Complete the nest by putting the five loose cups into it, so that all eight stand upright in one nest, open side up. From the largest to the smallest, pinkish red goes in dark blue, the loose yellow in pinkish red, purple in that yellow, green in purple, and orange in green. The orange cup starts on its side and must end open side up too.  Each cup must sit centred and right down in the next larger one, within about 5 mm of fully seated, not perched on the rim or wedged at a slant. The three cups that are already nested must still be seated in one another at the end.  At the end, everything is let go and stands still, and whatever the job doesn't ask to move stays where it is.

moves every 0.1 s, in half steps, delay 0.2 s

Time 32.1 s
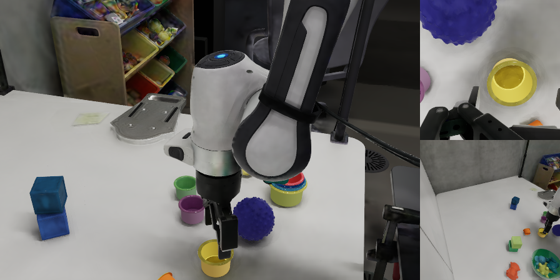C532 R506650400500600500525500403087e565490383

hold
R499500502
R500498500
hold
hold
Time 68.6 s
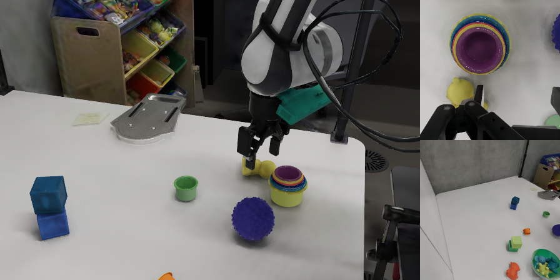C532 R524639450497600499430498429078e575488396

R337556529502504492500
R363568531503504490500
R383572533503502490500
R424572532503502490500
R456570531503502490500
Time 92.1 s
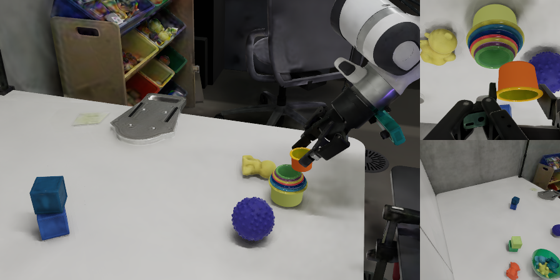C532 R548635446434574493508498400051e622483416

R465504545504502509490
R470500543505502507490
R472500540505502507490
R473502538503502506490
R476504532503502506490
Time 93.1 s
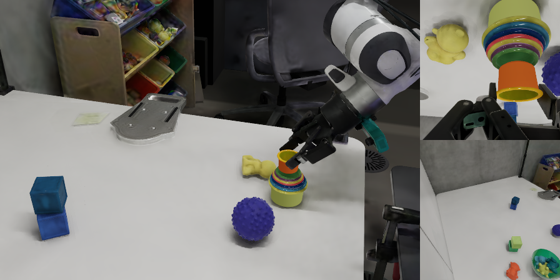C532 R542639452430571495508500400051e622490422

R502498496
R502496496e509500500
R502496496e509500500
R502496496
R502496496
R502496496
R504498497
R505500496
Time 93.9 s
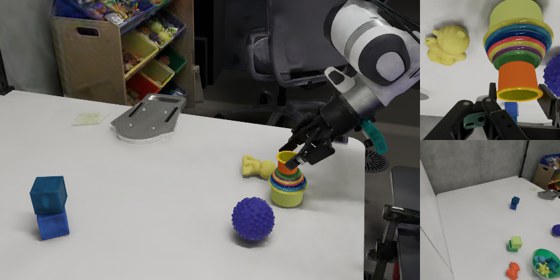C532 R542639452429570495508501400051e623491423

R506502497
R505502496
R502502496
hold
hold
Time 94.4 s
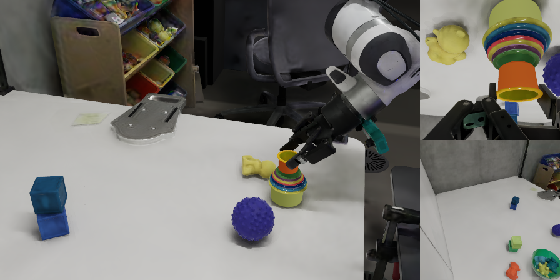C532 R543639452429571495507500400051e624491423

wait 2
R501504503
R503508504
R502512505
R502514505
R501518507
R502522510
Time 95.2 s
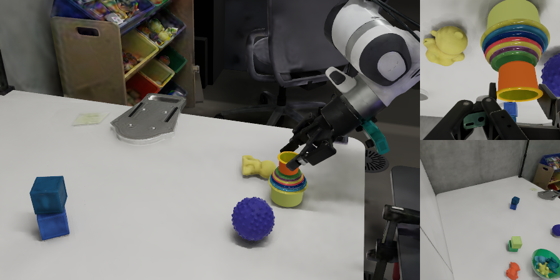C532 R543639451430571494508500400051e624492423

R501522512
R502524513
R503528511
R503528511
R502524508
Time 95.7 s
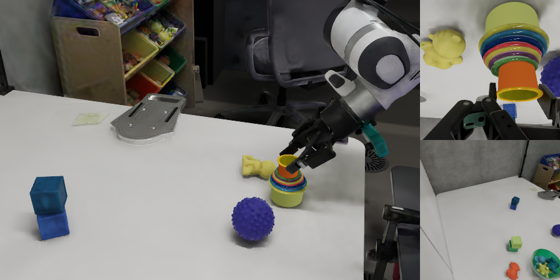C532 R543641451430571494508500400051e624493424

R502524508
R498518508e504520514
R495512509e496512507
R495508509e483502502
R495504509
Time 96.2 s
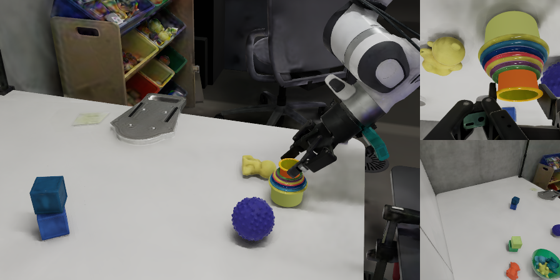C532 R543643451430571494509500400051e628497427

R495500504
Re480490496
Re478490495
Re479488493
Re477486492
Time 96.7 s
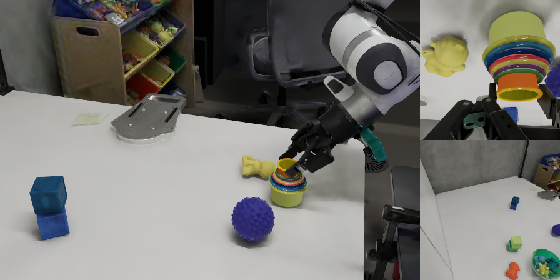C532 R543644452430571494508500400051e629499428

Re477484492
Re475484491
Re471484491
R502500496e469482490
R502500496e466482491
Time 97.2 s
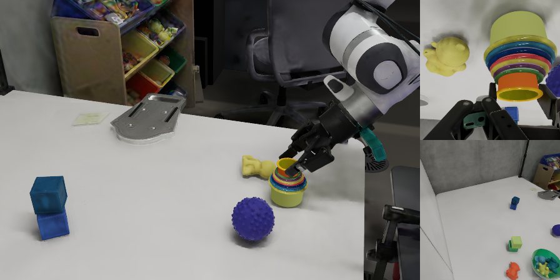C532 R543644452430571494508500400051e630499428

R502500496e466480491
R500500496
R498496499
R501494503e472480489
R501494503e472480489
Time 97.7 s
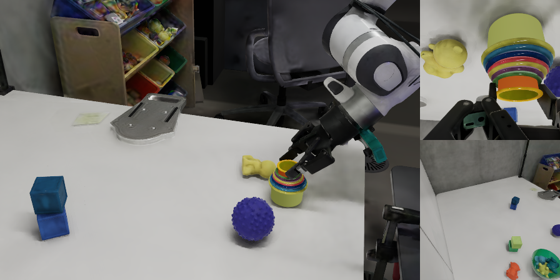C532 R543645452430571494509500400051e629499428

R501494503
R501494503
R499496502
Re493494496
Re493494496
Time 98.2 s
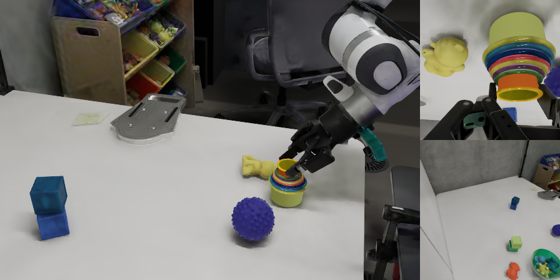C532 R543644452430571494509501400051e627498427

R502502496e490496497
R502504496e486496497
R497504496498500499520
R499504497498500499520
R498504499500500500520
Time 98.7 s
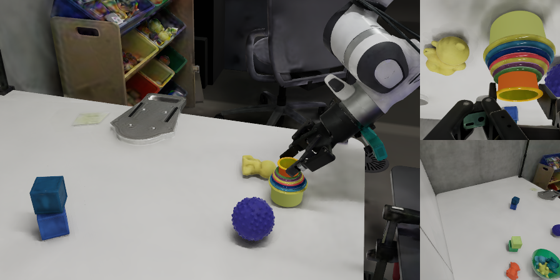C532 R543643452430571494508500400051e628497427

R498504499500500500514
R500488500500500500505
R499476502
R514440503
R528406503
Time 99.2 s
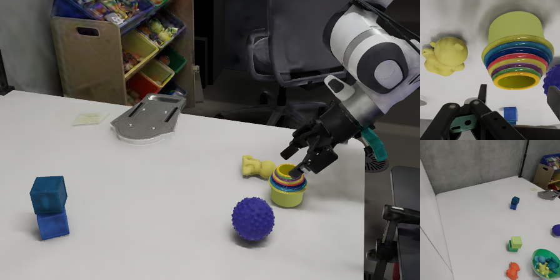C532 R543644452430571494508500400071e628495426

R551380502
R573368498
R574388492
R567414486
R544446481
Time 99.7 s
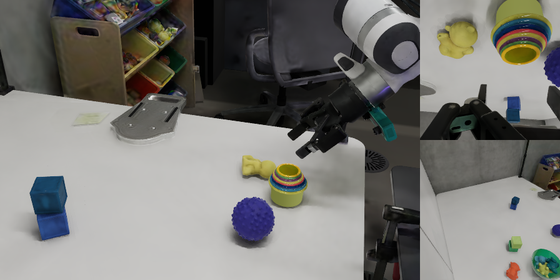C532 R548631455429570495507500400071e628486419

R523470478
R510482481
R506488485
R504490488
R505488491
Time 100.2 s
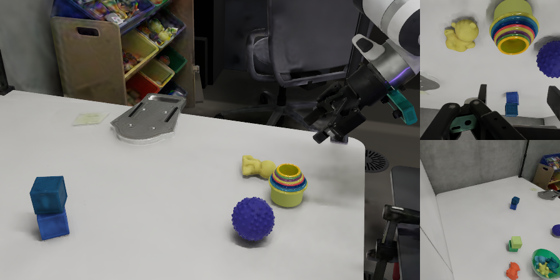C532 R554623454430571496506500400071e629477409

R506488494
R505490496
R504494497
hold
hold
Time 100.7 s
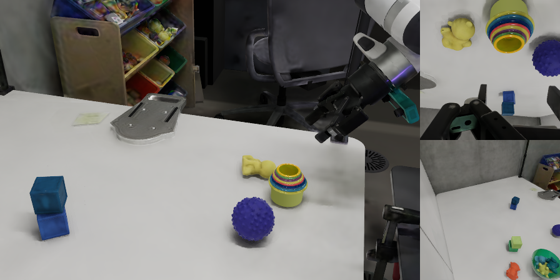C532 R555622453430571494508500400071e629476408

hold
hold
hold
hold
hold
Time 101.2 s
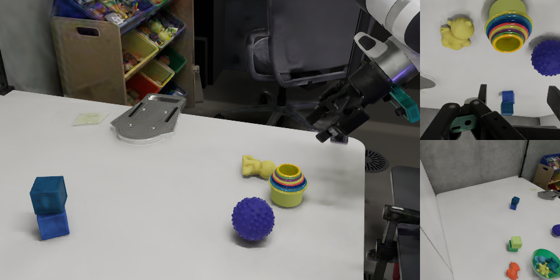C532 R555622453430571494509500400071e629476408

hold
hold
hold
hold
hold
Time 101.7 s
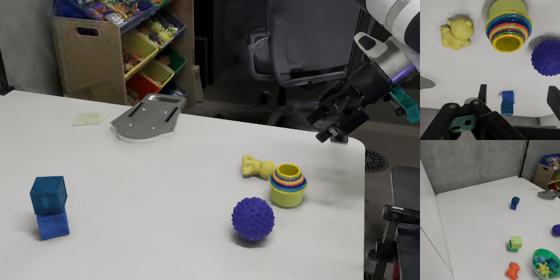C532 R555622453430571494509500400071e629476408

hold
hold
hold
hold
hold
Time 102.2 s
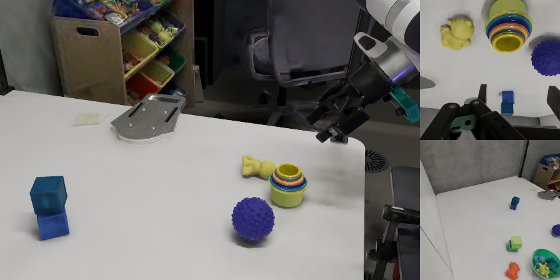C532 R555622453430571494509500400071e629476408

done
